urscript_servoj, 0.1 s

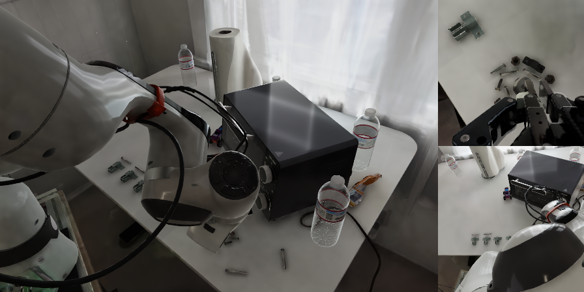R joints -101 32 62 -149 -6 154 74, 380 -131 59, 13 46 -88, 95 -30 -2, 13. Camera 190 -541 647, 35 70 -62, 86 -51 -9
servoj([-1.7588, 0.5602, 1.0870, -2.6081, -0.1019, 2.6930, 1.2866])
rq_move(217)

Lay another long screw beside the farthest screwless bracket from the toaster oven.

servoj([-1.7385, 0.5921, 1.0181, -2.4934, -0.1024, 2.6247, 1.2890])
rq_move(218)
